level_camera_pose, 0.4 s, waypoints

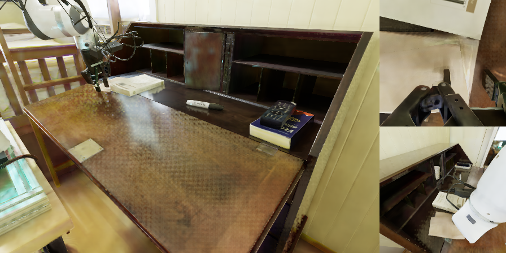R -380 281 876, 8 99 9, -41 12 -91, 42. Camera 287, 0 48 88, 100 -1 0
R405570469508599509459512409042

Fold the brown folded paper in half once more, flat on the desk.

R405571469508599509457512410000
